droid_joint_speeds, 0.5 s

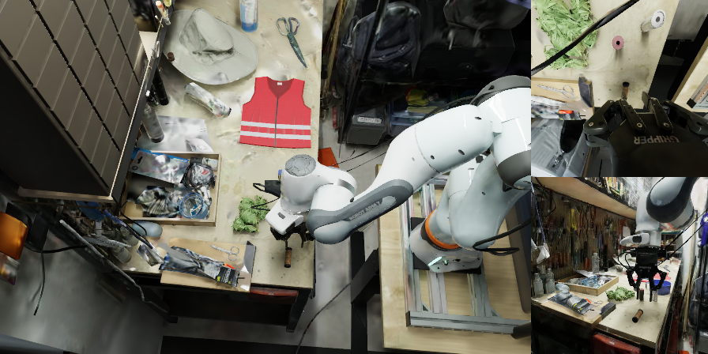R joints -7 -7 13 -147 21 140 -104, 432 83 69, -2 20 -98, -100 -6 1, 41. Camera 475 493 1265, 4 -46 -89, -100 -9 0

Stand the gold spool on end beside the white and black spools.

[0.00, 0.03, -0.04, 0.01, 0.19, -0.03, -0.14, 0.54]
